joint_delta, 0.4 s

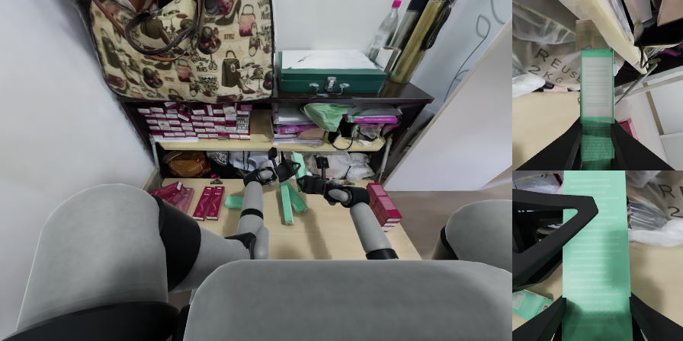R joints 14 17 -1 -116 27 46 -11, 554 -133 148, 72 42 -54, 25 -90 -37, 42. L joints 2 -23 1 -77 19 43 -30, 618 -114 175, 57 -80 -20, -27 -41 87, 18. Torso joints 11. Base. Camera 65 61 718, 70 0 -72, 0 -100 0

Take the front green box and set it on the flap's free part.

R496499500500502500496494 L520514491447515526505529 B500500500
